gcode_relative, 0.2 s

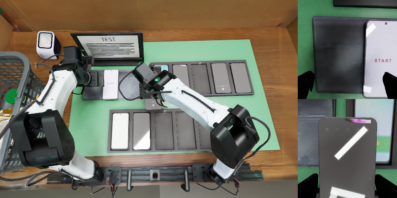R 347 5 90, 32 2 -95, 1 -100 -2, 75. L 410 283 84, 33 0 -94, -1 -100 0, 94. Camera 66 32 791, 33 -1 -94, -3 -100 0

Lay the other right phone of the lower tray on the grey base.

T1 G91 G1 X11.8 Y18.5 Z-0.8 A0.0 B-0.1 C0.1 S63.8
T2 G91 G1 X0.0 Y0.0 Z0.0 A0.0 B0.0 C0.0 S95.2
